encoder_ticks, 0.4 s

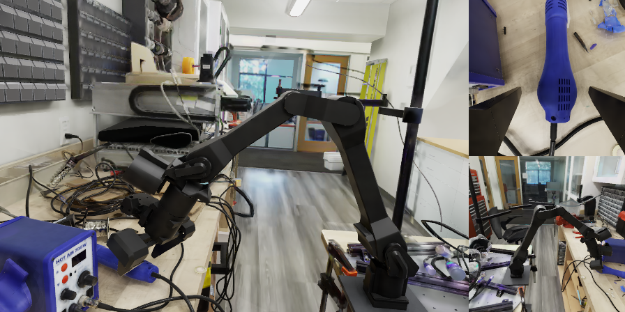R joints 5 116 79 -24 9 28, 480 17 41, 48 -12 -87, -40 -91 -10, 86. Camera 285 562 381, 4 -98 -21, -100 -6 6
2109,3364,2941,1773,2156,2367,86

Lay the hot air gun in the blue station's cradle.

2109,3379,2918,1810,2156,2368,85
